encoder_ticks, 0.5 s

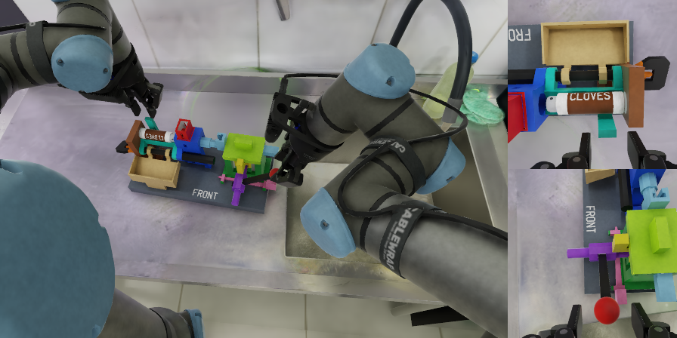R joints -44 -88 -123 -42 105 -36, 391 10 443, 4 42 -91, 99 -11 0, 48. L joints -72 -96 -106 -67 89 204, 527 331 435, 0 0 -100, 10 99 0, 35. Camera 73 10 1020, 47 8 -88, 9 -100 -4
1548,1052,653,1574,3243,1643,48,1229,957,838,1287,3055,4367,35

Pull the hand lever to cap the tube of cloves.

1552,1035,647,1597,3241,1647,48,1229,957,838,1287,3055,4367,35
